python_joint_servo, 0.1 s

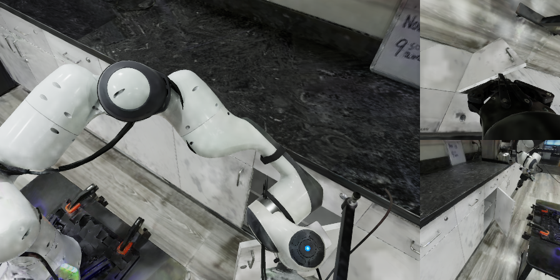R joints -7 66 -54 -105 90 119 -125, 391 -481 -124, 32 11 -94, -27 96 3, 0. Camera 0 -492 790, 53 35 -77, 56 -83 0
arm.servo_j([-0.130, 1.145, -0.949, -1.833, 1.564, 2.070, -2.180])
arm.gripper.move(0.000)

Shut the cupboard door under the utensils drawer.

arm.servo_j([-0.321, 1.185, -0.868, -1.730, 1.655, 1.977, -2.382])
